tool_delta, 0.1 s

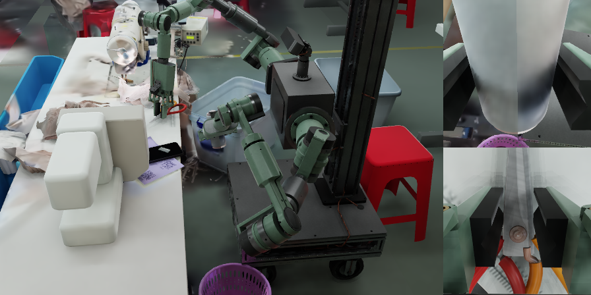R -228 862 1487, -11 98 -16, -83 0 55, 19. L -16 799 1245, -7 65 76, 97 -14 21, 44. Camera 892, 0 56 83, 100 0 0

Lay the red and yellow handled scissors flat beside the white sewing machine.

R497493488501500500481 L500500500500500500456
